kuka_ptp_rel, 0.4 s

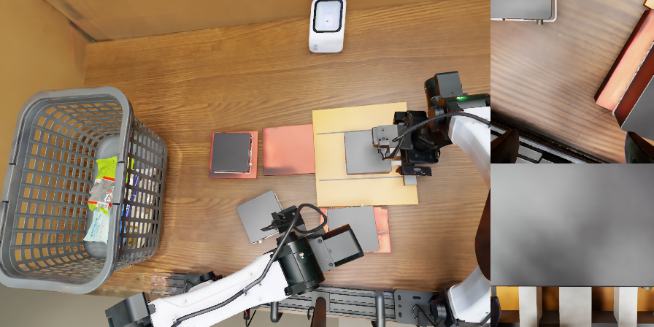R joints 2 116 74 -51 -20 -88, 353 -179 31, -2 32 -95, 100 3 -1, 99. L joints -65 85 56 -62 -3 -93, 107 36 101, 5 2 -100, 45 -89 0, 68. Camera 145 -11 858, 21 24 -95, 4 -97 -24

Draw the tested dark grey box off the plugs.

R: PTP_REL {A1 0.62, A2 0.08, A3 -0.14, A4 0.47, A5 -0.04, A6 1.09}
R: GRIP(86.3)
L: GRIP(68.2)
